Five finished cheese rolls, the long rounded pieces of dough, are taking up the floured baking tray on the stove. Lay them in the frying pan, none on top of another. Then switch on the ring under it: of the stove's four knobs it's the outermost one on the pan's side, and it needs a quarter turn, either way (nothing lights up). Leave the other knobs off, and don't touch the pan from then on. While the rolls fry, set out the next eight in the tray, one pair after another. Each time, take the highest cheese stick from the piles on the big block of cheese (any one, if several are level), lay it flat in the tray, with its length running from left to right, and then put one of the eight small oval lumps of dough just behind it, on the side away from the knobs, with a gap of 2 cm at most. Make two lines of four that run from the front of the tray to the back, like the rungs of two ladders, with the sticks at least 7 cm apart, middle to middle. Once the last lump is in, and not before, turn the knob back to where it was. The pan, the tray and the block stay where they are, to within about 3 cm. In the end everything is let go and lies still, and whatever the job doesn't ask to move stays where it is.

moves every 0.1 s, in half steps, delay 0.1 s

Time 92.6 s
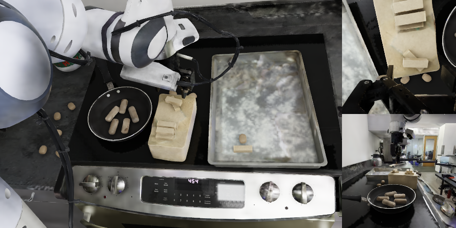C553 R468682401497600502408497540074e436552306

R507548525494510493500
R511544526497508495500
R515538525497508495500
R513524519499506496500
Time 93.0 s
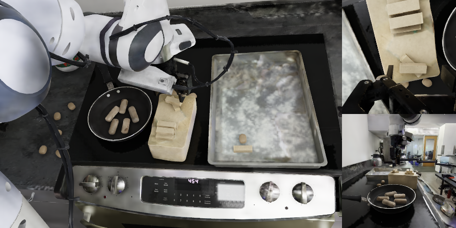C553 R467687402498600500409499542074e434555309

R510510516499506496500
R510504514501506498500
R509504516501506498500
R508504514501506498500
R508504514499506498500
R508504514499506498500
R508504514499506498500
R508504514
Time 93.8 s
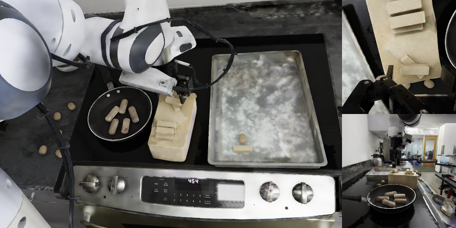C553 R467688402499600500410499543074e434556310

R508506512
R506506509
R503506503
hold
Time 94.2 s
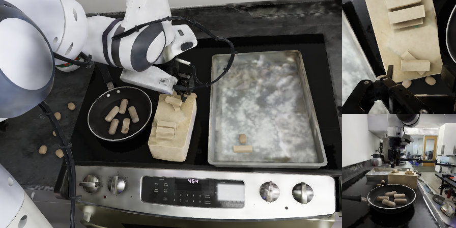C553 R468688404500600500410500544074e434556311

hold
hold
R499496496
R499496496
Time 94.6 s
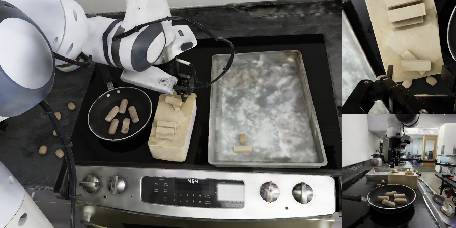C553 R468689404500600500410500544074e433557312

R499496496
R499496496
R499496496
R499496496
R499496498
R501496498
R501496498
R501496498
R499496498
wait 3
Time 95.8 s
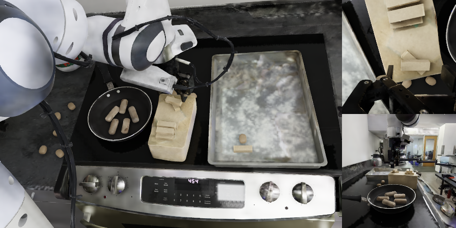C553 R468688404499600499410500544074e434557312

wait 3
R501516498
R501530498499502498500
R501534498
R502538499
R501534504
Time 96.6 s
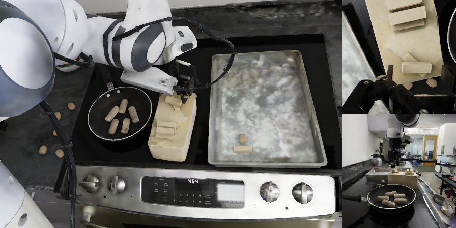C553 R468690402500600498410501544074e433557312

R502528508
R501522510
R501518512
R499516513
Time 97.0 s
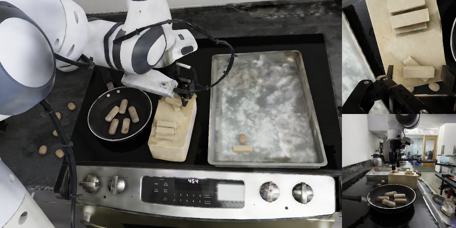C553 R468691402500600497410501544074e433558313

R500516515
R501516512504502501460
R502512508504500499460
R502508506502498499460
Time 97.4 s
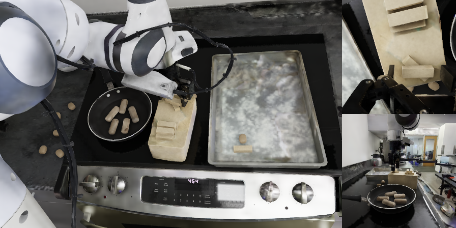C553 R468693403500600499411501546061e433559314

R501502504502498499460
R499496504501498502460
R501494502501498502460
R501480502501498502460
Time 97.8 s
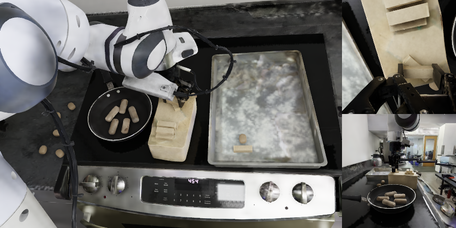C553 R468694403500600499411500546047e433559314

R502466499500498500460
R523456494500496500490
R545450484498492501490
R587464470498484501490
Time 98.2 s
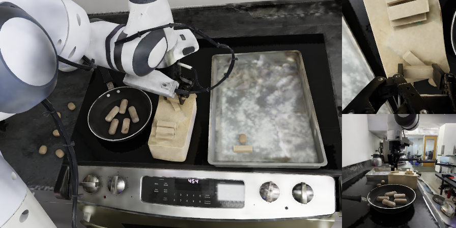C553 R471691405501600501411500545047e435559314

R617482458496478501490
R641506447494470502490
R653522444494464502490
R639542448494464502490
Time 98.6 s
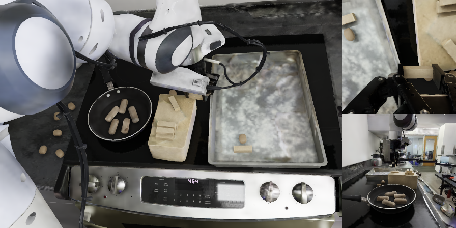C553 R491690400501600501406500533047e441559315

R625556458496464501490
R597564476498470501490e560538538
R576568490498474501490e552544540
R552570501498478501490
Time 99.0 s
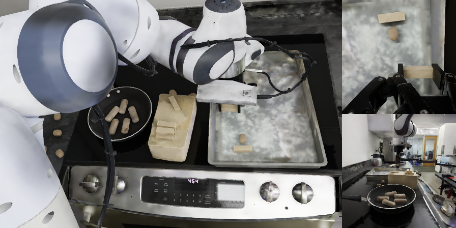C553 R509699393500600500402500519047e451562319

R540570504500482500490
R525568510499486498490
R518564514499488498490
R511550518499492498490
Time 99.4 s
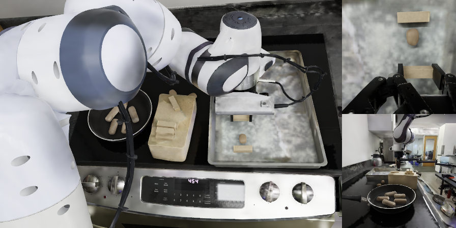C553 R514708392499600499401499512047e455567323

R507540519
R505526517
R504518514
R503508505
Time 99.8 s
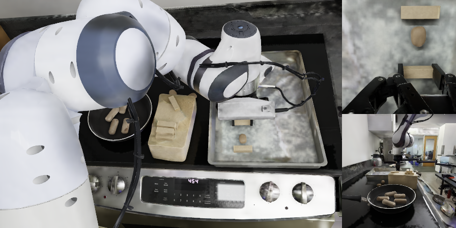C553 R515714393500600499400500510047e457572327

R501502498
hold
hold
hold
